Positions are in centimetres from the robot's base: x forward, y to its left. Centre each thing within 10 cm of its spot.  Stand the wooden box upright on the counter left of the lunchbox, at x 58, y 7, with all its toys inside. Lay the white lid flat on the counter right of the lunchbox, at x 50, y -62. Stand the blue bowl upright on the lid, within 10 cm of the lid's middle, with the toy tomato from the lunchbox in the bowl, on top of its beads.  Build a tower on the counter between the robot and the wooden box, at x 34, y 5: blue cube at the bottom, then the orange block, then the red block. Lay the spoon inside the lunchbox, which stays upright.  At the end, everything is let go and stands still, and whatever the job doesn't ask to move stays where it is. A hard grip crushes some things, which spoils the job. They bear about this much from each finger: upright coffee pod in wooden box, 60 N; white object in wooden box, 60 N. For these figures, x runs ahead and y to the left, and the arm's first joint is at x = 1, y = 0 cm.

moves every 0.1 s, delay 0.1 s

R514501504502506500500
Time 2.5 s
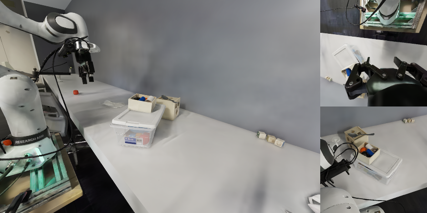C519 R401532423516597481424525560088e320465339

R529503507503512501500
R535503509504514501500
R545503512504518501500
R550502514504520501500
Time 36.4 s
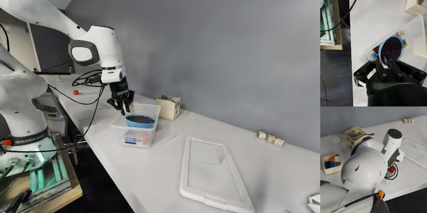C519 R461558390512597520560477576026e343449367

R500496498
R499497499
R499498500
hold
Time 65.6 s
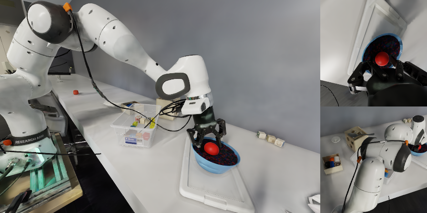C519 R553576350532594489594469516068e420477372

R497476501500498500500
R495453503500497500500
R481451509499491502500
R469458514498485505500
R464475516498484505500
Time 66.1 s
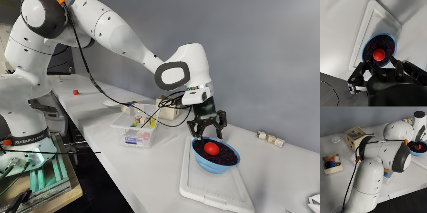C519 R551566351532594490593470519068e417473372

R458488519497482506500
R455495520497480507500
R460497518497481506500
R458495518496480506484
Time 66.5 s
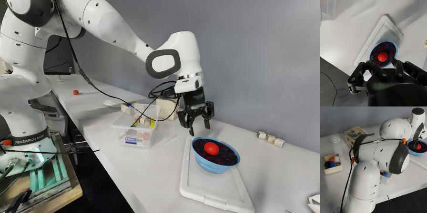C519 R540561356528596493590476535068e408465373

R457493518496479506484
R461493515496481505487
R459491515496481505500
R458491515495480505500
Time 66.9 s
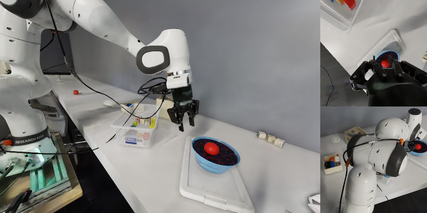C519 R529560362523597496584482552052e401459373

R462492513495482505500
R461492513495481505500
R459492514495479505500
R464493512495481504500
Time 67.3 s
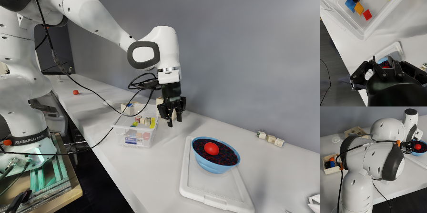C519 R517558368518598498574488566052e392455374

R462493513494480504500
R460494514494480505500
R463494513494481504500
R462495514495481504500
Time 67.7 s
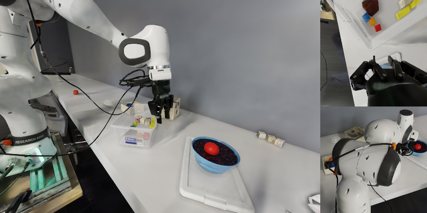C519 R505558373512599498561494579052e384452375

R461495514494480504500
R464495512495481504500
R463495513494480504500
R462495513494479504500
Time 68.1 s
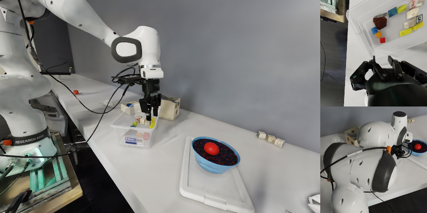C519 R493558378507600497546499589052e376449375

R465495512494481503500
R464497513495480503500
R464498512495480503500
R466499511495481503500
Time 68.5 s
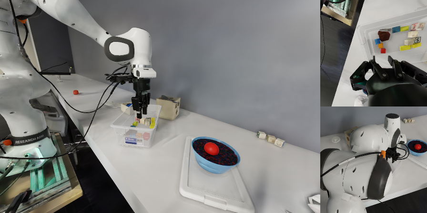C519 R480559384501600496528504596052e369448376

R476506506495485501500
R487511502495489500500
R495514498496492499500
R503514497497494498500
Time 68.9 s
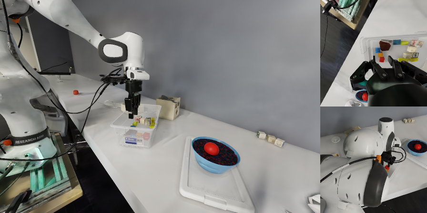C519 R469563387497600493515508599052e363447376

R508512498498495497500
R511510498498496496500
R513508499498496496500
R514508499498496496500
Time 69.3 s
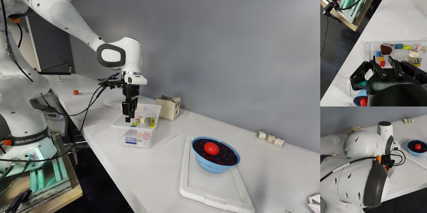C519 R466566387495600493513508599052e363447376

R515508499497496496500
R516509500497496496500
R517506500498496495500
R518504500498497495500
